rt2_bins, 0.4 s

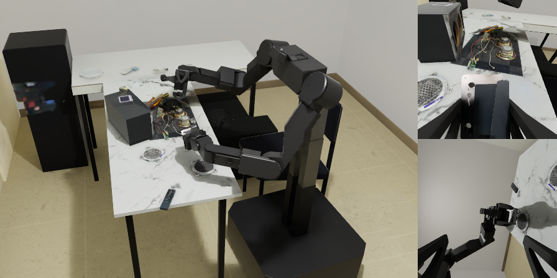R 424 -347 246, 38 92 -7, 12 -12 -98, 99. L 443 -137 110, 9 -94 -34, -99 -12 4, 54. Camera 905 1429 1213, -28 -78 -56, -94 34 0

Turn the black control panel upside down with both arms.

0 128 117 132 127 125 123 1 133 99 113 183 132 133 153
